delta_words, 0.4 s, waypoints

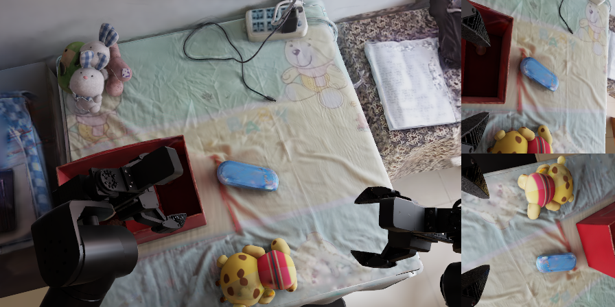R 243 864 162, -50 85 16, 15 -10 98, 92. L -104 826 224, 45 86 25, 36 8 -93, 92. Camera 1014, 0 94 35, 100 0 0

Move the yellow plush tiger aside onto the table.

R left 107 down 41 near 60 tipnear 5 ccw 20 tipright 10 L right 110 down 91 away 84 tipnear 2 cw 25 tipleft 10
